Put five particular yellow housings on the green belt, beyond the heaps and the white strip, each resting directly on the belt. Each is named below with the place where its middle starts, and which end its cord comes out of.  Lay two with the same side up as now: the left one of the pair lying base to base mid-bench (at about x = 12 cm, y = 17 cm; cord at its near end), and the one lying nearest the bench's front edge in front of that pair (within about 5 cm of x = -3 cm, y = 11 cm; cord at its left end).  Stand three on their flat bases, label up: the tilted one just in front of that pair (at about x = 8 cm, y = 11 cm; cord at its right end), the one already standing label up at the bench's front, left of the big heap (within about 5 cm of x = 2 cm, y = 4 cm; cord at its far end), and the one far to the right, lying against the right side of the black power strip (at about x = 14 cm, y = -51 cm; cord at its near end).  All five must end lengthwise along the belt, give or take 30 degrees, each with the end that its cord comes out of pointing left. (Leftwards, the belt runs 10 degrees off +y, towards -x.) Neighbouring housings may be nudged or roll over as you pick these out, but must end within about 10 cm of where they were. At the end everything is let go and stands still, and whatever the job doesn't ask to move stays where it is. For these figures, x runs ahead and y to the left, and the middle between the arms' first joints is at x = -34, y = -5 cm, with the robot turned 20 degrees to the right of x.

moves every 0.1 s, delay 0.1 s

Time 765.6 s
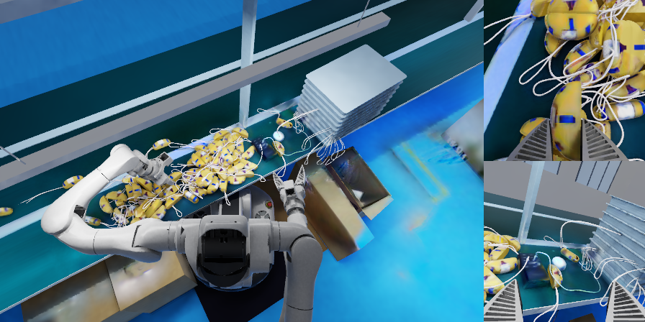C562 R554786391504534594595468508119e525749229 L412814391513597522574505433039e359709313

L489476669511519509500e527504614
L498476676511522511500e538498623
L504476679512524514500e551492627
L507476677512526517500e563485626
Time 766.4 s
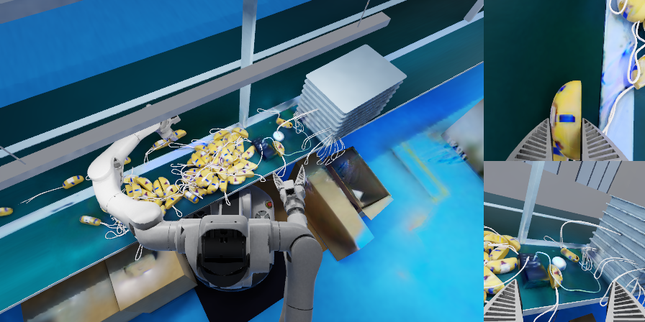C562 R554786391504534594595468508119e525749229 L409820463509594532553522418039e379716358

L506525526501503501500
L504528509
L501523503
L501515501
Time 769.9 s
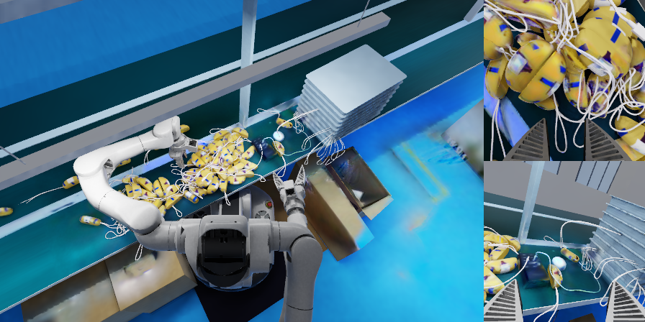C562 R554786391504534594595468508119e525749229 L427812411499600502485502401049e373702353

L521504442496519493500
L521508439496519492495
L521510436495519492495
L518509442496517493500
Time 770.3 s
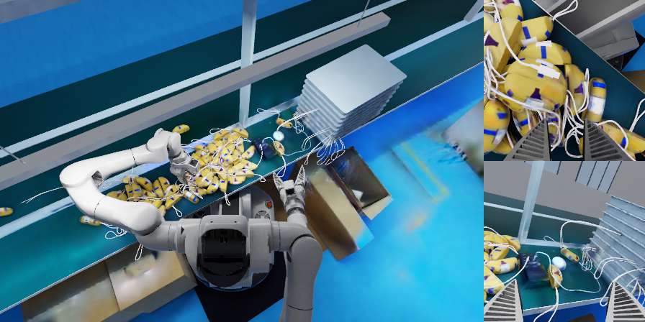C562 R554786391504534594595468508119e525749229 L436814388508600496459499409045e367701344

L516509449497515493500
L513507462498512495500
L510505472499509496500e496499491
L505502486500504498500
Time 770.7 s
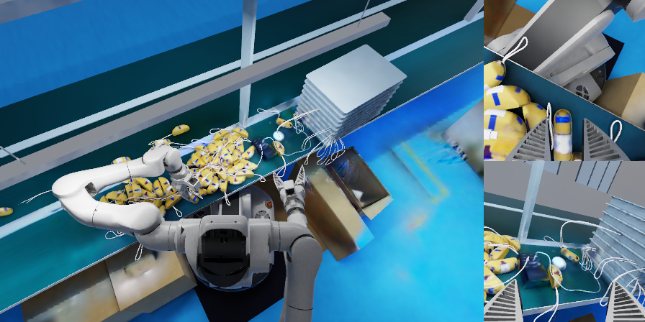C562 R554786391504534594595468508119e525749229 L441818368514598488442498418044e363703336

L502496504
L501498505
L501500503
L501500502
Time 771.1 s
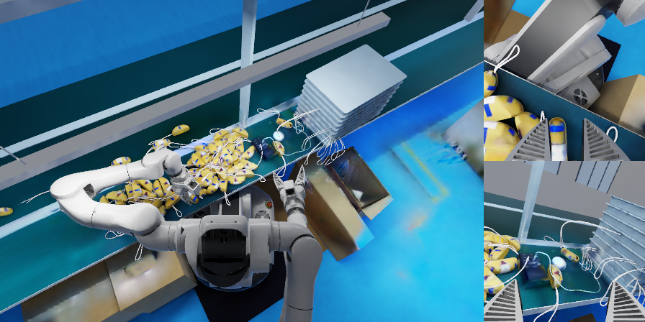C562 R554786391504534594595468508119e525749229 L442818367515598488441499420044e362702336

L501500502
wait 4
L503509500
L505518501499499499500
L505525499499498500500
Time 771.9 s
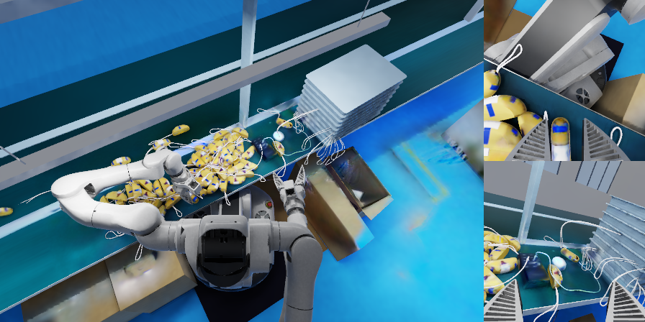C562 R554786391504534594595468508119e525749229 L443821368516598490441501419044e363703337

L504527498
L501523497
L499520497
L496514495499504499500
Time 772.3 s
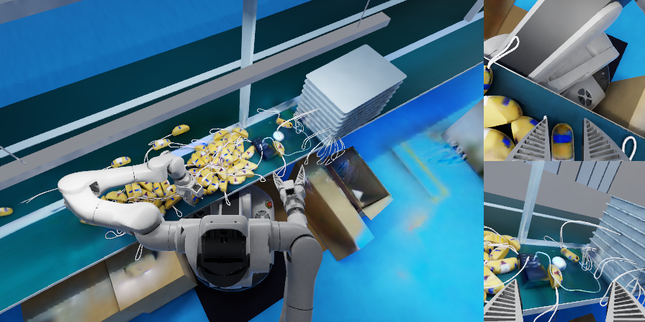C562 R554786391504534594595468508119e525749229 L444829368515598490442500418044e365706341

L495509493499508499500e501497502
L493504492499509500500e501494501
L495497502502509500500
L498498500500507500500
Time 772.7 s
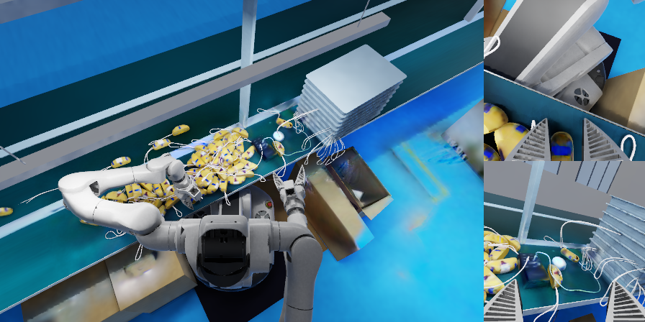C562 R554786391504534594595468508119e525749229 L442832366514598488433501426044e365706341

L500499500499504500500
L498497505
L496496507
L492496509e502489503
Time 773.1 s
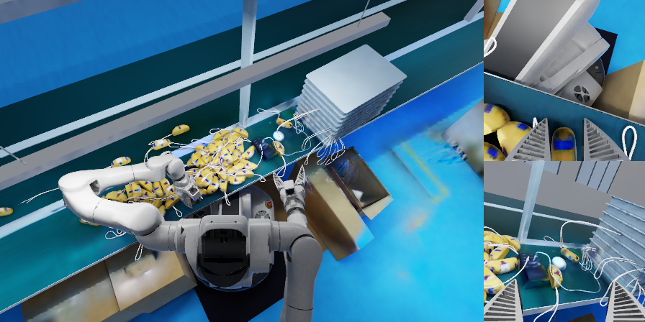C562 R554786391504534594595468508119e525749229 L441832368514598487431500428044e365705342

L490495509e501488501
L492492517
L494495509
L496498501499500500494
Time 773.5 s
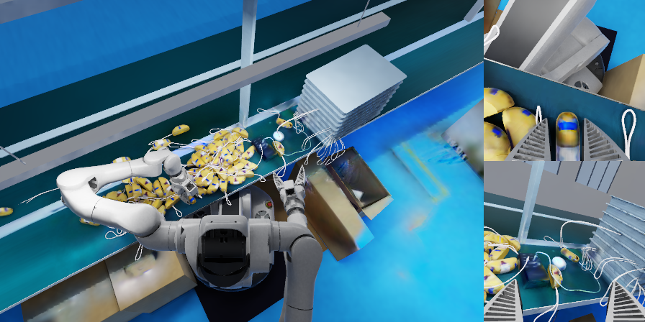C562 R554786391504534594595468508119e525749229 L438830372514598487431500428044e365702342

L499499499499500500494
L500499498499500500488
L501499498499500500488
L501499498499500500488
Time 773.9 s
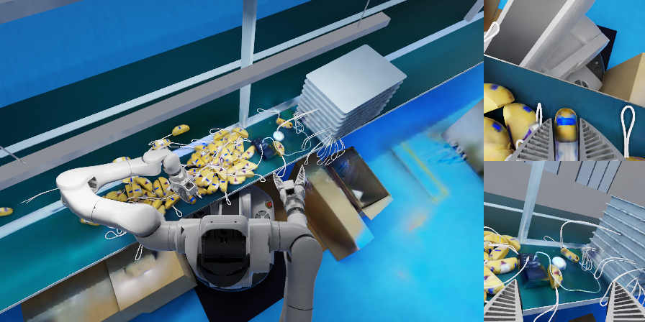C562 R554786391504534594595468508119e525749229 L437830373514598487431500428031e365702342

L500499498499500500488
L499499498500500500494
L500499499500500499494
L500500500500500500494
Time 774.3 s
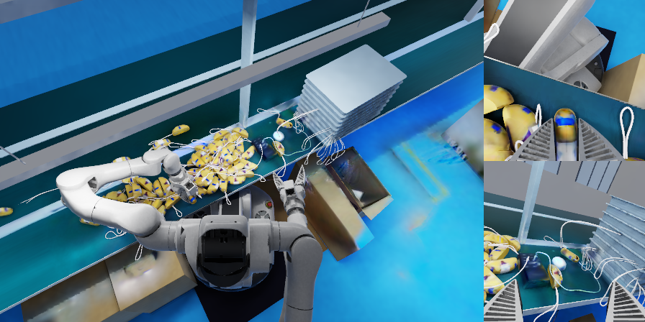C562 R554786391504534594595468508119e525749229 L437830372514598487431500428029e365702342

L500500500500500500504e501497502
hold
L501499503
hold
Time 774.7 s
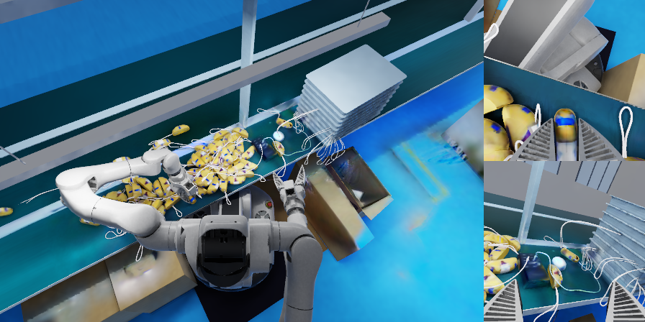C562 R554786391504534594595468508119e525749229 L437830372514598487431500428029e365701342

L501501498
L501501498
hold
hold
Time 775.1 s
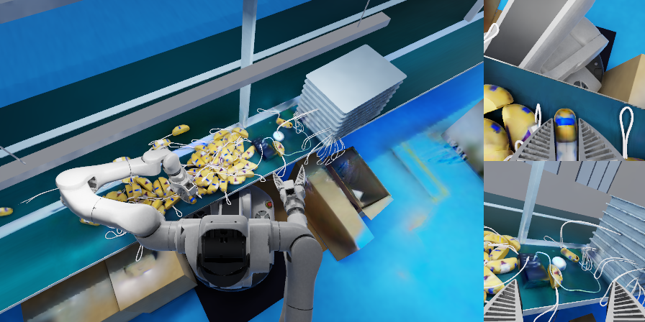C562 R554786391504534594595468508119e525749229 L437830372514598486431500428029e365701341

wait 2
L499488500
L498476500
L495467505
L493464508501498501500
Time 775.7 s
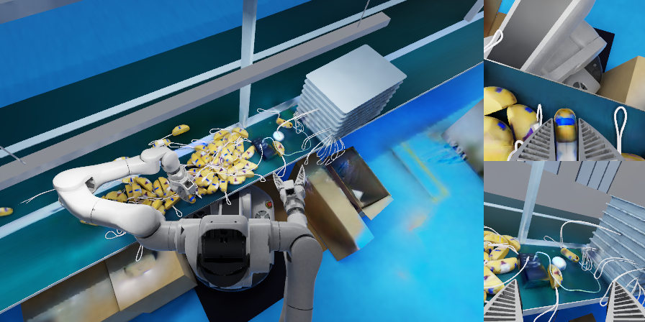C562 R554786391504534594595468508119e525749229 L437824372514598486431500428029e364699340

L487468521502493502500
L481473533503488502500
L472480549505482503500
L467486559505478504500e504485504
